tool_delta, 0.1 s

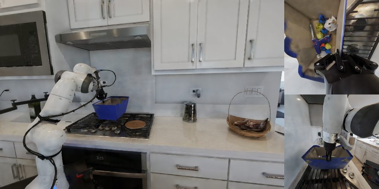R -399 291 1345, 20 98 5, -96 18 22, 5. Camera 519, 0 17 99, 100 3 0

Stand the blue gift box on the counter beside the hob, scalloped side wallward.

R521453507498497487495
